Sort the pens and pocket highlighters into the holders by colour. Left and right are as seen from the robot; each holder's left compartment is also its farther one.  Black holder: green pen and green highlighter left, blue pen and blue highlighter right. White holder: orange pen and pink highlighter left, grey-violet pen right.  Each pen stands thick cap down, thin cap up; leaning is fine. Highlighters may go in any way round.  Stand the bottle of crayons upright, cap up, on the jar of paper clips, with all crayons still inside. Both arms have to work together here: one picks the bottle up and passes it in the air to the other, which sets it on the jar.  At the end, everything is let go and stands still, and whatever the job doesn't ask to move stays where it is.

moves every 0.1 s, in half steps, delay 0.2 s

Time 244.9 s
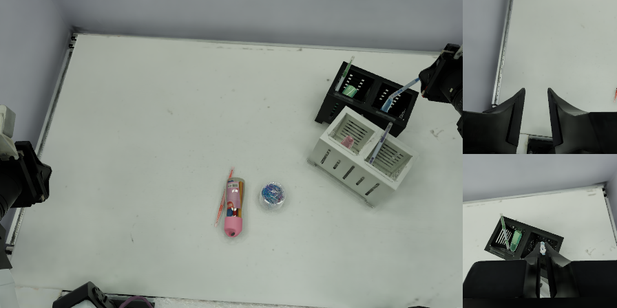C566 R600650363504539592599510491007 L417646308497558581600498505033

R499610476477496500494
R501622470469498501494
R502614468467500500494
R502584471473500499494
R502572471476500499494
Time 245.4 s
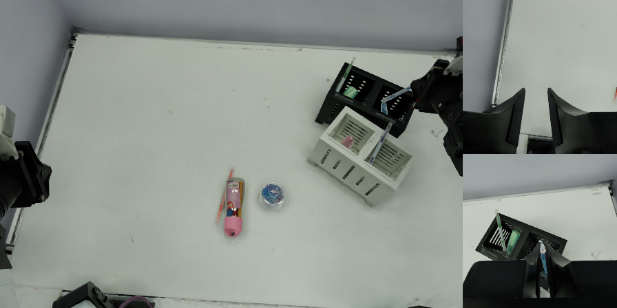C566 R599660362502539592599512493007 L417646308497558581600498505033

R503562474477500500494
R503550477480500499516
R503540480481500498516
R505534481484500498515
R504526485487500497500
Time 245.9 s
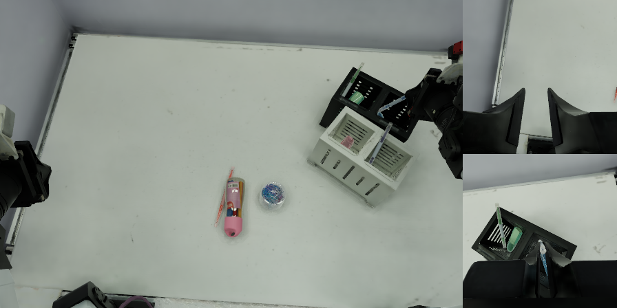C566 R599666360502544590599512492020 L417645308497558582600498505033

R502518491492498497500
R501510496
R498504499
hold
hold
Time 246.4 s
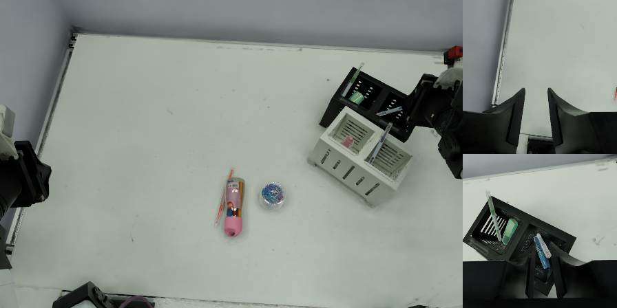C566 R600670358502549587599510491022 L417645308497558582600498505033

R499496502
R499496502
R499496502
R499496502
R500494503
R500494503
R500494503
R500494503
R500494503
R500494503
R500494503
R492514478482490496500
R483532451465478490500
R478504447458464479500
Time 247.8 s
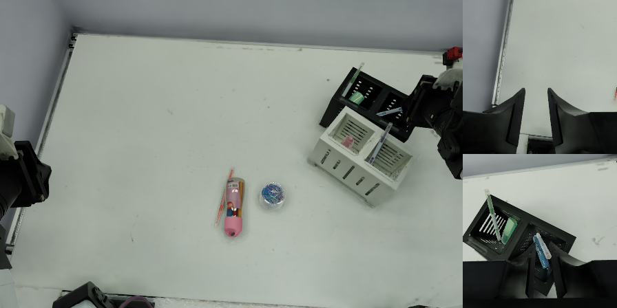C566 R600670358502550587599509492022 L417645308497558582600498505033

R476458456460454471500
R464414471470446461500
R450406473473442456500
R410450452468438454500
R380486436462436452500
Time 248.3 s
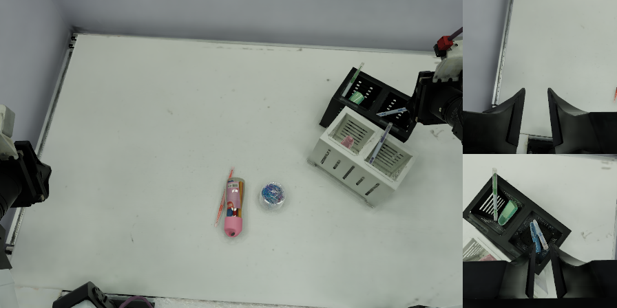C566 R598660354496562578599491513022 L417645308497558582600498505033

R358512421458436449500
R354516418461436449500
R357510423468434447500
R362504427474432446500
R367508430479428443500
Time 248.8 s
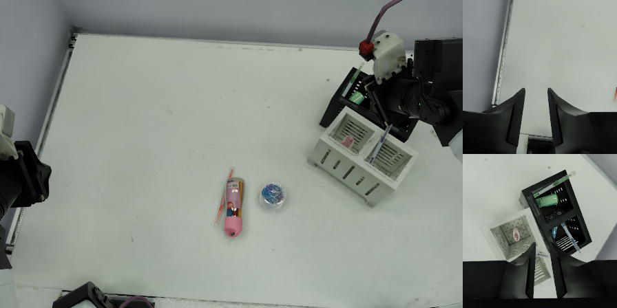C566 R569658344484577561578472556022 L417645308497558582600498505033

R371514431482424442500
R376528428484418439500
R383538425486412438500
R390552420487406436500
R395562417488400434500
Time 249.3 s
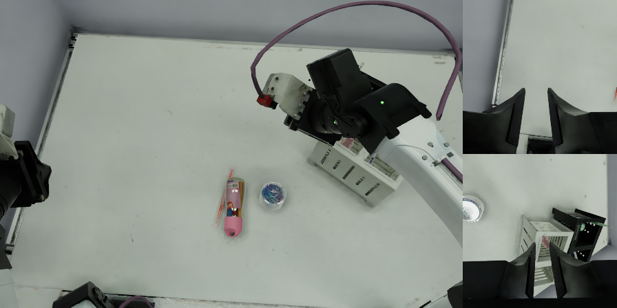C566 R539662333482587545529461587022 L417645308497558582600498505033

R403574410486392433500
R409584408483388431500
R418590404482384430495
R422592402480384428495
R424586406481386434500
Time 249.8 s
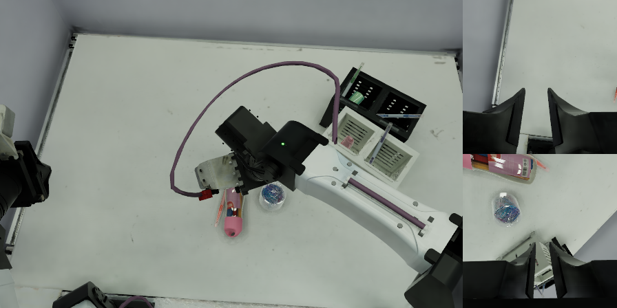C566 R517678316491596528455471585021 L417645308497558582600498505033

R423580411481388437500
R433566424484404446500
R441556436488418454500
R462534455490442467500
R475518470493460477500
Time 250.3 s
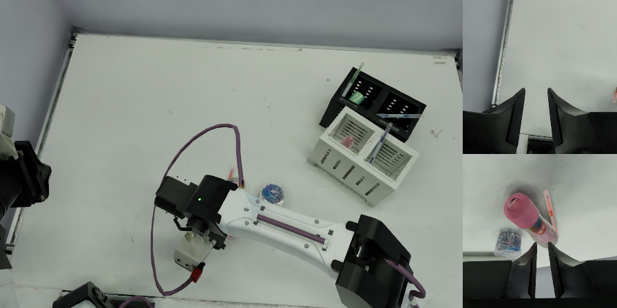C566 R498697302507598518408499540018 L417645308497558582600498505033

R494500482495476483500
R507492488498486486500
R514490486498490486500
R517490485498494486500
R517490485498494486500
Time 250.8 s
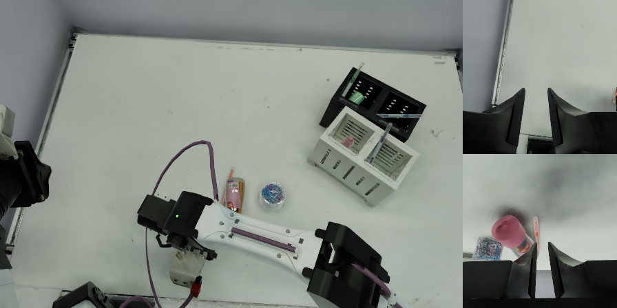C566 R492700300509598518403504525018 L417645308497558582600498505033

R517492485497494488500
R514492486497496488500
R514496488497498490500
R513498493499500492500
R512502497498500493500
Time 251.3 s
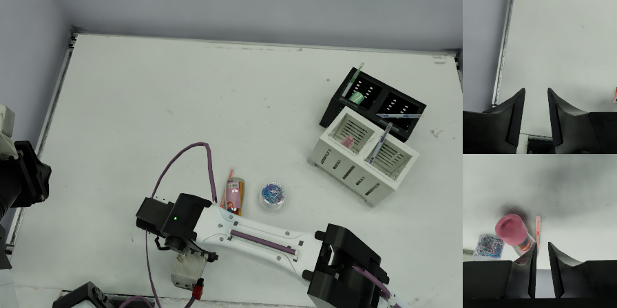C566 R493699298511598518403507523018 L417645308497558582600498505033

R508502499
R503502500
hold
hold
R496500502
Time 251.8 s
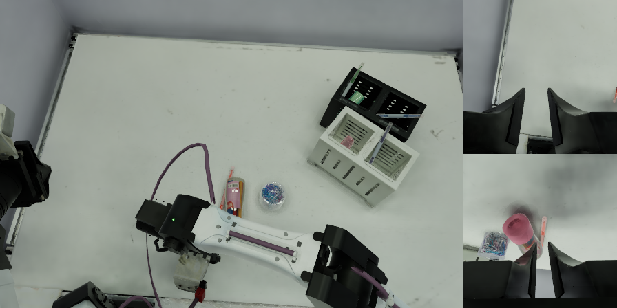C566 R495699298515597517403511522018 L417645308497558582600498505033

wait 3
R499506502
R500512503500502500500
R502530504498504496500
R505546504498504493500
R503552505496506492500
R505548507496506492500
R502532507498506496500
R502520504498506499500
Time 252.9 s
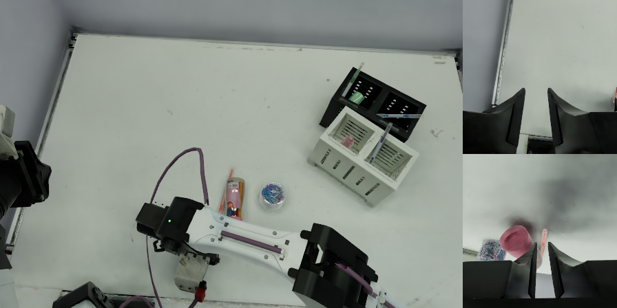C566 R495707298520597515404517522018 L417645308497558582600498505033

R503508505
R502504504
R502504504
R503504505
R505504504
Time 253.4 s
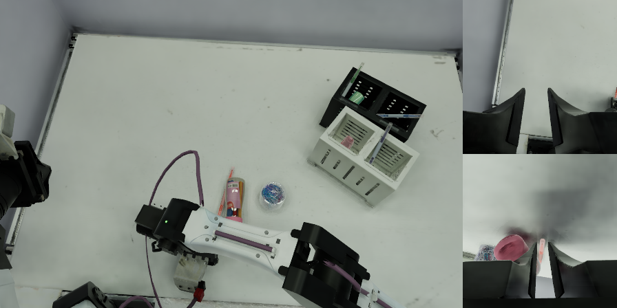C566 R495709298521597515404518522018 L417645308497558582600498505033

R505504504
R505504504500506500483
R503504502500504500483
R502502501500502500490
R501502498500502500494
R500502497500500500494
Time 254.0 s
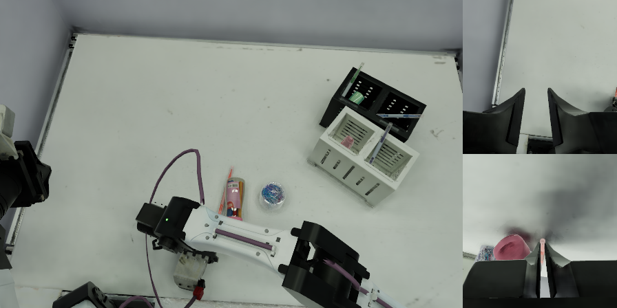C566 R495709298521597514405518524006 L417645308497558582600498505033

R500502497500500500494
R501502498
R501502498
R500502500
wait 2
R497492500500500503494 L501502496498498499500
R493484499501498506494 L502504491497498498500
R482458504506500512494 L505504491495496496500
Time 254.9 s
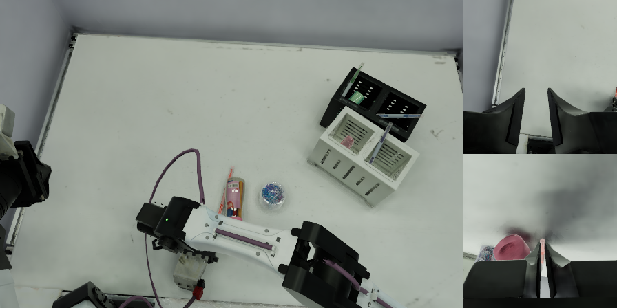C566 R495709298521597514405517525006 L417645308497558582600498505033

R471432508509500520494 L507504491492492494500
R464394523520512533494 L530514504486496489500
R459356536528524548494 L547526514480498484500
R481322554537550560494 L580560535467506477500
R508304565543568565494 L592590548454508471500
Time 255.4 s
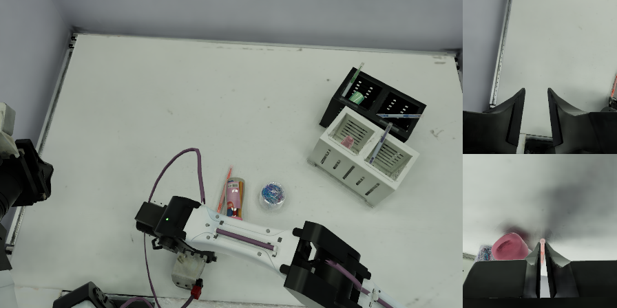C566 R493705299515597517405510528006 L422644309500558581600495503033

R551306574542592563494 L607614554444506474500
R584322577537606563494 L612620552442504480500
R599336575533614564494 L618608545449500488500
R602344571532616569494 L620596539455498495500
R594342572532614576494 L629576528468496502518
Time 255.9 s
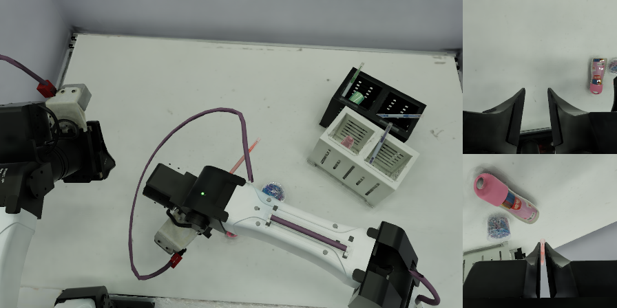C566 R500674311494593536433469568006 L446665319522581554597478493033

R588338572534614583494 L635568523474494507518
R587336577535612591494 L642564505480492509530
R585330583540612598494 L643562493483492512518
R593324586544608606494 L640560484487492513522
R600318587548606610494 L637560478490494515510
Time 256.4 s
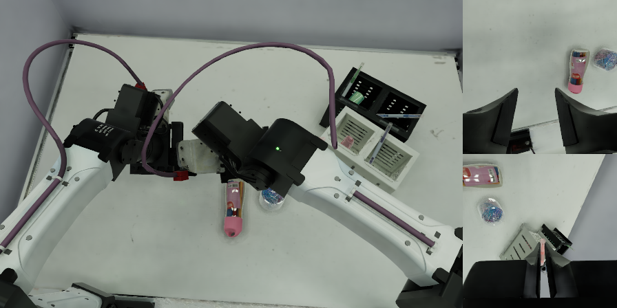C566 R518653324490582556507445583006 L476680320525591533597477490067

R611324582553602611494 L617552481494494513507
R619334581554598609495 L599546481496494515500
R621348575557590606494 L564532490499492512500
R625362574557584601494 L541524494500494510500
R610392561555572589495 L512516497501494508500
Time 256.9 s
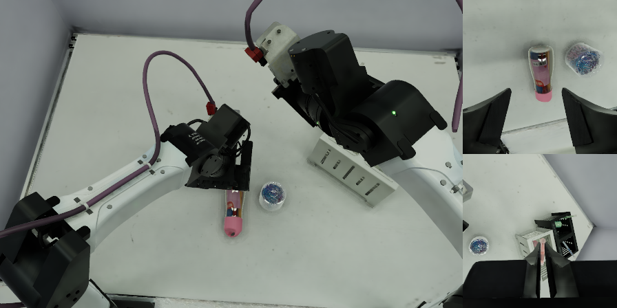C566 R541629340492559580580456541006 L503689315522594526597481487076

R593410553553560578494 L497512500501494508500
R564454532544542558494 L492508501501494508500
R542484521538530543494 L490508503501496508500
R521510506527518527495 L490510503503496510500
R512520501522512517494 L489510501503498510500
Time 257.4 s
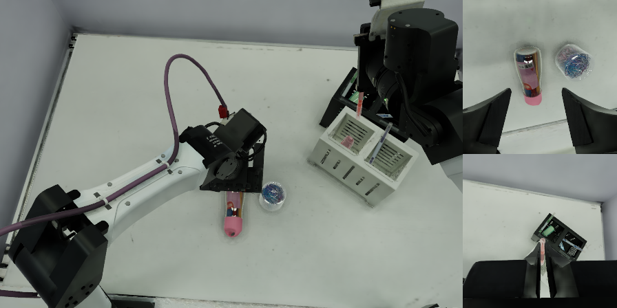C566 R559626348505544590599485501006 L505690314522594526597480489076

R508508496517508511494 L490510500501498508500
R508498493515508507494 L492508497499500507500
R508472496517506508494 L492504497
R508458499519506508494 L494504495
R508450499519506508494 L497500495
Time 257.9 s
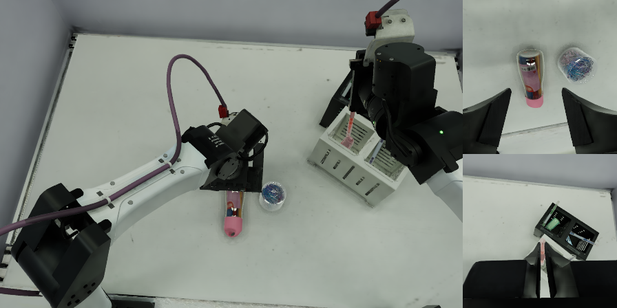C566 R560638347507547588599488499006 L505691315519594527598483490076

R506452499519506508495 L497500495
R507454501518506506495 L498500496
R507456501518506506494
R507458501516504505495
R504470501512504504494
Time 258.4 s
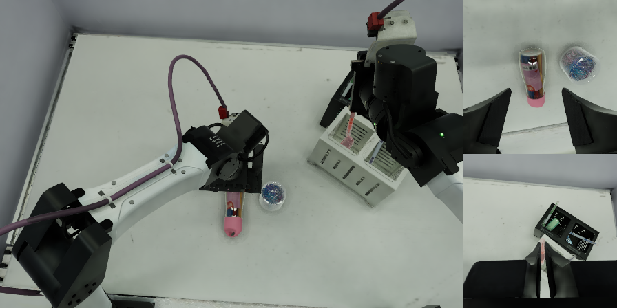C566 R560636347507544590599489498006 L504691314518595527598485490076

R502486501506502502495
R499504504
R499512502
R499512502
R497510500
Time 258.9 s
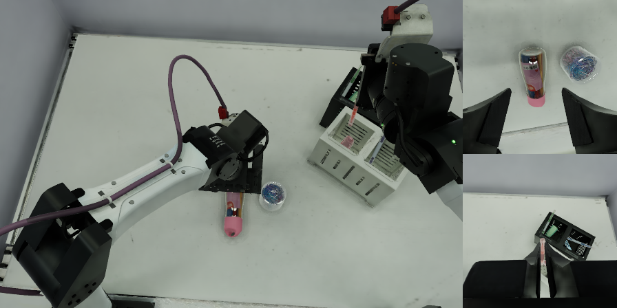C566 R561631347508538592600492495006 L504691314518595526598485490076

R499508502
R499508502
R499508502
R497508500
R497508500
R499506502
R500504500
hold
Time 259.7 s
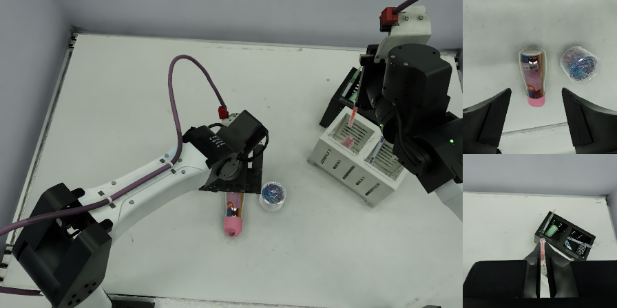C566 R561632347508538592600492495006 L504691314518595526598485490076

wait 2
R495492506510500503495 L500506497496498502500
R491484518518500506495 L497512495493498502500
R492512517519502508495 L494532495487498507500
R493534512519502508495 L492548494481496511500
R495564503515502507495 L491560498478494515500
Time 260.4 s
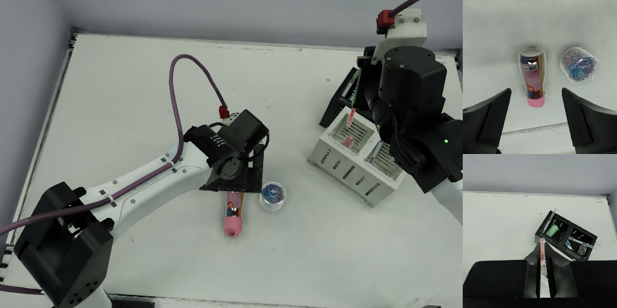C566 R560634348508537593600492495006 L504692314517595525598485490076

R496572499513502506495 L492564501478494515500
R495558496515502507495 L492556504482492514500
R492548497516502505495 L489550507483492512500
R491532498518502506495 L488534509488492509500
R490522503515502507495 L490524510492494507500
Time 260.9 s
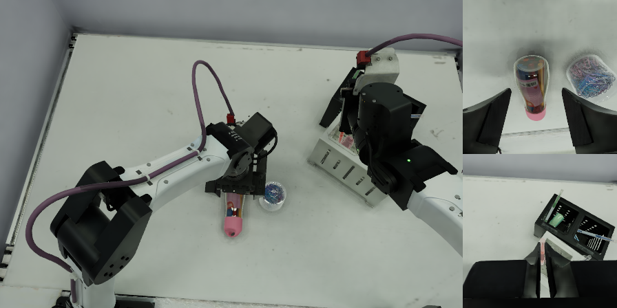C566 R561657346509541591599490495006 L505704314509599514599492492076

R493516502513502506495 L489512504495494503500
R493518502509502505495 L490506503498494503500
R496522499506500502495 L489504501498494503500
R495522496503500500495 L489504501
R494512498 L489504501
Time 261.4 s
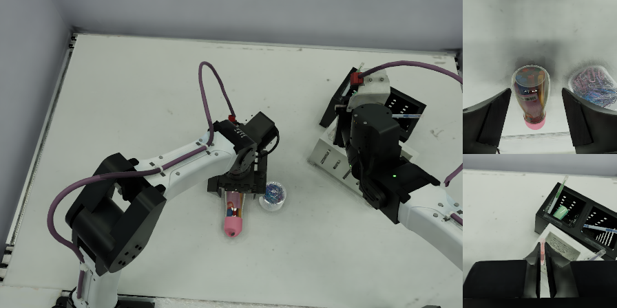C566 R561665345508539592599491495006 L506706316507599512600494493076

R494502501503500500495 L487504500
R493496502504500501517 L487504500496496502460
R495496503504500501517 L490504500496498502460
R495494503504500501515 L494502498499500502460
R495494503 L497502498499500502460
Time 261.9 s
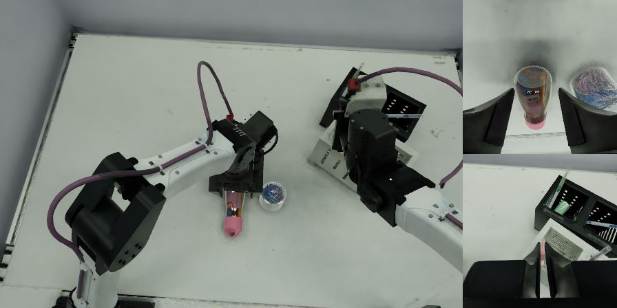C566 R561668344508540591599491495021 L505706316507599511600494495046

R496496502 L498502496499500502460
R497498500 L498502496499502502460
hold
hold
hold
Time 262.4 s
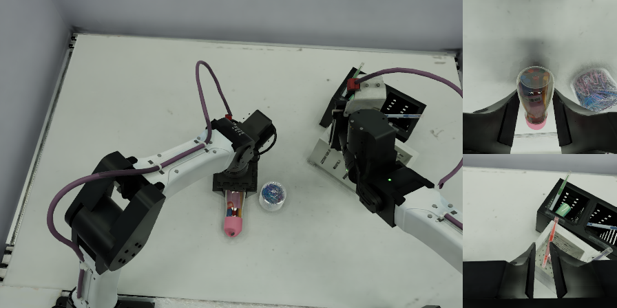C566 R560667345508538592600491495022 L505706316507599511600494496046

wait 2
R508514483487502494500
R515526468473504492500
R517504465467506494500
R515470468466508498500
R523432487467516510500
R537424499463522514500
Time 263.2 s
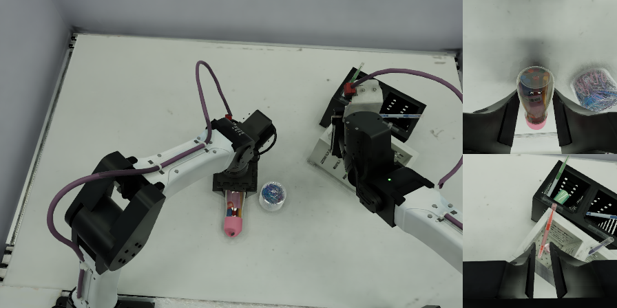C566 R562670341511550586599487495022 L505706316507599511600494496046

R568452511451536520512
R593490518439546523512
R601518524435552525517
R597528523438554527509
R578534524448550527508
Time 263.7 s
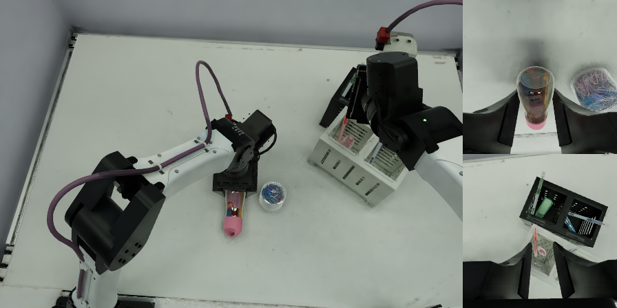C566 R573656351523566571596495474035 L505706316507599511600494496046

R565536524459548526500
R546544513468540521500
R532546508475532516500
R518534499483522512500
R513514503493516509500
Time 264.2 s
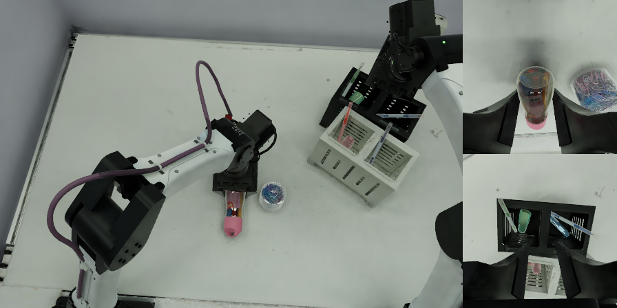C566 R586666362532582547585497448043 L505706316507599511600494495046

R508496499497510508500
R507484498499506507500
R508482496501504506500
R509486492498504506500
R509488492496504505500
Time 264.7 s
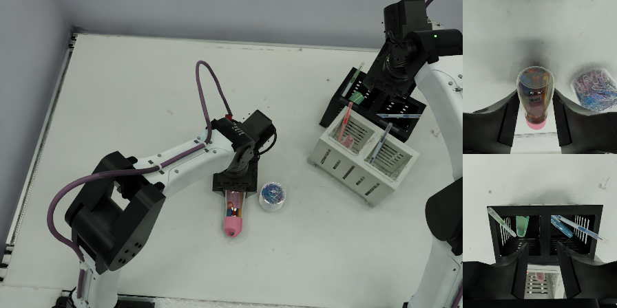C566 R586669364532584543583498444043 L505706316507599511600494495046

R509488492496504505500
R507488491
R505496491
R501500493
hold
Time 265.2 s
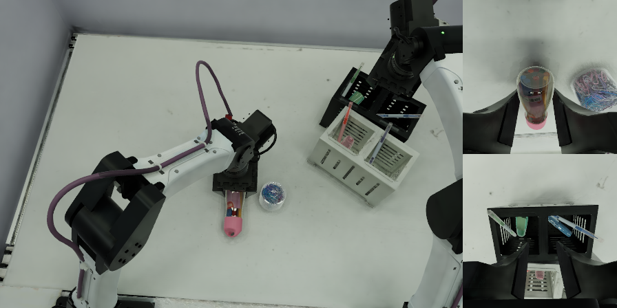C566 R587667363531585542582499442043 L505706316507599511600494495046

hold
hold
hold
hold
R499500517510500500500
